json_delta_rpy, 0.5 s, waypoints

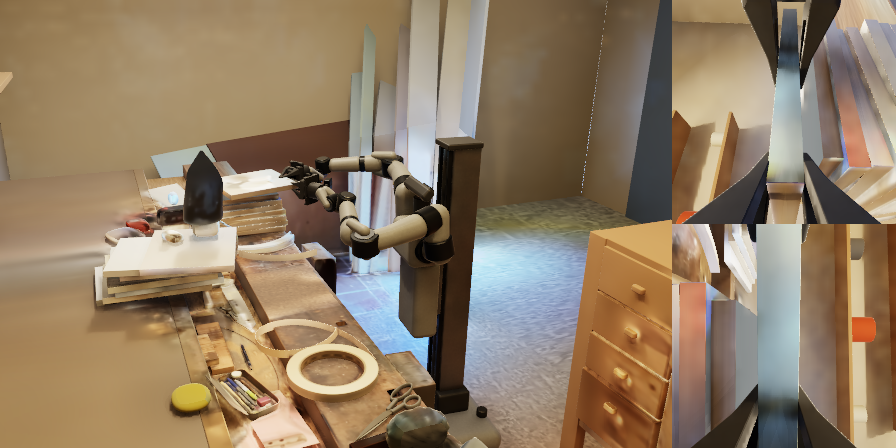R 439 -389 225, 82 57 -1, 2 0 100, 19. L 412 -295 226, 57 -82 -2, -2 1 -100, 19. Base. Camera 870 1955 913, -25 -91 -34, -96 27 0

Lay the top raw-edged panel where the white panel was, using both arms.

{"right": {"position": {"x": -32.8, "y": 188.7, "z": -4.1}, "rotation": {"roll": -0.3, "pitch": 0.5, "yaw": -1.6}, "grip": 0.00}, "left": {"position": {"x": -31.2, "y": 189.3, "z": -4.6}, "rotation": {"roll": -0.6, "pitch": 0.5, "yaw": -2.2}, "grip": 0.00}, "base": {"forward": 0.1, "left": -0.1, "turn_left": 0.0}}
